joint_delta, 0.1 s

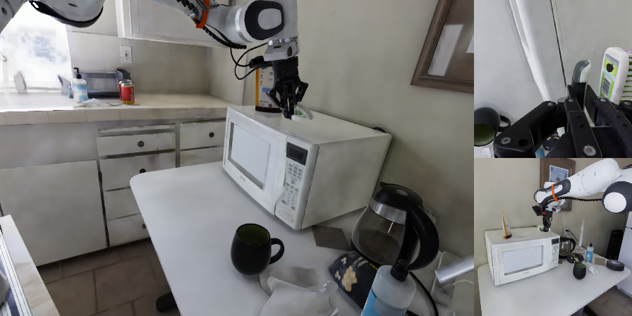R joints 24 42 -45 -73 25 119 100, 779 -111 367, 22 -13 -97, 84 -48 25, 16. Camera 69 -517 526, 71 60 -38, 67 -74 9

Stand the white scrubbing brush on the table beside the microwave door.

R561445480408437544468484
